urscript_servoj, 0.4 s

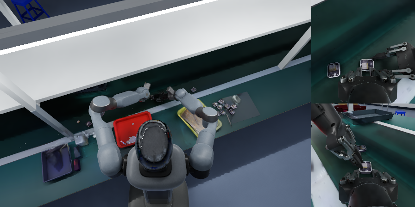R joints 5 69 -62 45 57 0 -38, 665 30 12, 27 77 -58, 94 -34 0, 38. L joints -28 -68 87 -71 -126 28 -29, 658 55 25, 42 -15 -89, -34 -94 0, 24. Camera -168 -18 1362, 50 2 -87, 0 -100 -2
servoj([0.0863, 1.2069, -1.0839, 0.7781, 0.9939, -0.0074, -0.6702]) # right
rq_move(162) # right
servoj([-0.4857, -1.1890, 1.5265, -1.2423, -2.2051, 0.4967, -0.5129]) # left
rq_move(196) # left

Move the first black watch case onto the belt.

rq_move(180) # right
servoj([-0.5733, -1.1749, 1.5737, -1.2925, -2.2656, 0.4984, -0.5100]) # left
rq_move(172) # left
